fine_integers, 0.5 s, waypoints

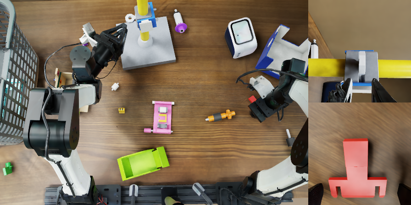R 282 -345 14, 3 2 -100, 53 -85 -1, 84. L 508 132 180, 82 -57 0, 1 0 100, 21. Camera 44 41 903, 29 0 -96, -2 -100 0
28220,-34471,1372,-30033,-8629,-488,8355,50757,13215,17955,14392,7541,7427,2095

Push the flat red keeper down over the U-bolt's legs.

28384,-34074,1161,-29830,-8822,-753,2304,50761,13214,17928,14392,7542,7427,2142
